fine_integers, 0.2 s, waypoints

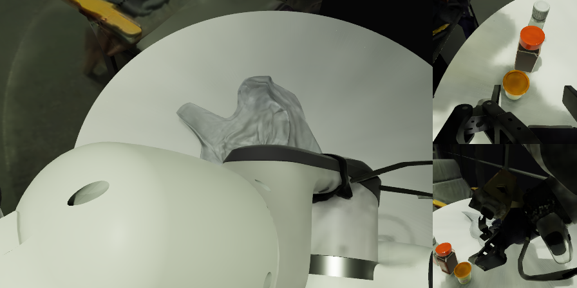R 415 -68 154, -21 68 -70, 94 33 3, 69. Camera 249 -186 873, 40 33 -85, 63 -78 0
41541,-6813,15353,-14028,-20031,-6228,6865

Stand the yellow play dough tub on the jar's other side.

41381,-7791,15337,-14051,-19896,-5794,6778
